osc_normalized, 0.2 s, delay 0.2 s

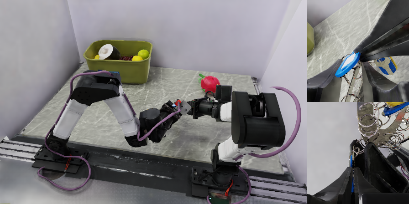R 231 -131 147, 46 83 -32, -48 -8 -88, 3. L 234 -99 131, 95 -31 8, -22 -82 -53, 23. Camera -452 -143 705, 77 14 -62, 17 -98 0

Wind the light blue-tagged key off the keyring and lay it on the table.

[-0.005, -0.005, -0.008, -0.010, -0.028, -0.021, 1.00, 0.000, 0.000, 0.000, 0.000, 0.000, 0.000, 0.71]
